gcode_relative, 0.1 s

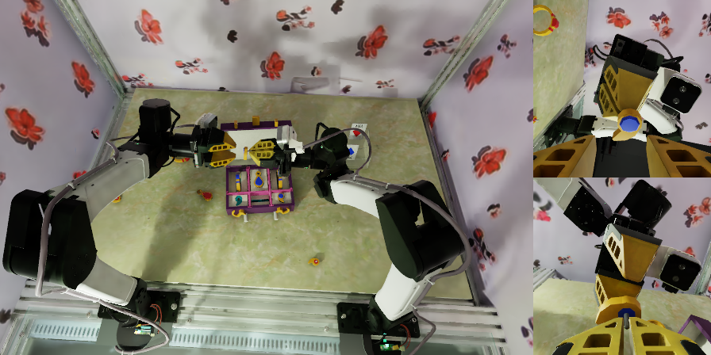R 338 29 233, 0 100 7, 99 -1 17, 2. L 338 84 235, 0 -100 -9, 17 -9 98, 32. Camera -21 -15 784, 47 2 -88, 6 -100 1

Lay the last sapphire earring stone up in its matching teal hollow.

T1 G91 G1 X0.5 Y0.3 Z0.4 A0.1 B-0.4 C0.2 S0.0
T2 G91 G1 X0.2 Y-2.1 Z1.8 A-0.3 B-0.5 C-0.4 S32.1
